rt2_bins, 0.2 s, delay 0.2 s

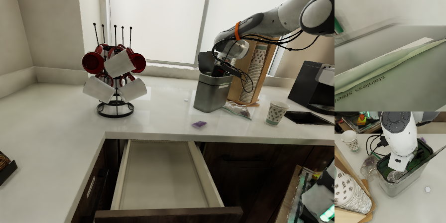R 625 -199 99, 3 32 -95, 34 89 31, 64. Camera 167 660 394, 61 -67 -43, -70 -71 11

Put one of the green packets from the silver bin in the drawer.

0 125 125 160 106 127 138 186
